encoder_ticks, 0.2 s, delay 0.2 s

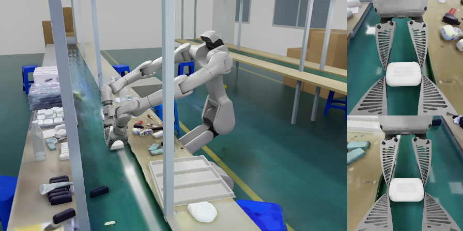R joints -3 -24 -83 -42 27 -5 65, 465 -27 12, 0 59 -81, 100 0 0, 87. L joints -4 24 102 -43 -44 2 -59, 464 19 14, 1 -59 -81, -100 0 -1, 87. Base. Camera 794 1683 812, -36 -87 -34, -92 39 0
2011,1776,1104,1565,2358,1995,2784,87,2002,2317,3208,1556,1548,2066,1375,87,0,0,2048

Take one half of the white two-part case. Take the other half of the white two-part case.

2004,1794,1104,1601,2357,2018,2786,70,2014,2296,3206,1596,1550,2047,1367,70,0,0,2048
